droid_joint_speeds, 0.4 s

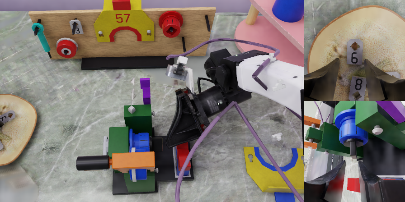R joints 20 118 79 -57 -75 -46, 262 -44 110, -35 90 -26, 67 5 -74, 23. L joints 31 114 72 -45 45 86, 359 409 30, 40 -59 -70, -83 -55 -1, 46. Camera 5 -10 706, 51 1 -86, 1 -100 -1

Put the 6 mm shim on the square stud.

[0.00, 0.00, 0.00, 0.00, 0.00, 0.00, 0.72, 0.00, 0.00, 0.00, 0.00, 0.00, 0.00, 0.48]
